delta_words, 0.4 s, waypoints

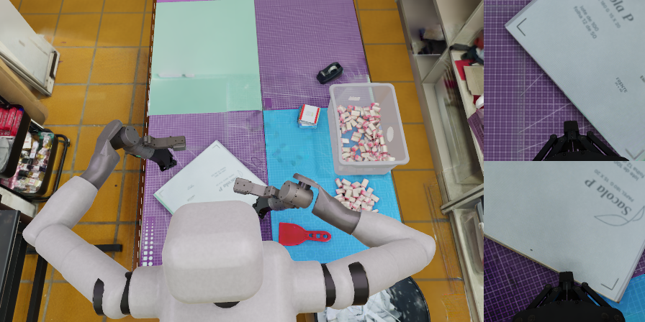R 25 1171 327, -43 90 12, 26 -1 96, 0. L -257 1176 489, 44 90 6, 12 0 -99, 0. Camera 1233, -1 92 39, 100 2 0

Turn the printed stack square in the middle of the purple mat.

R right 7 down 7 near 29 cw 1 L right 5 down 6 away 17 cw 2
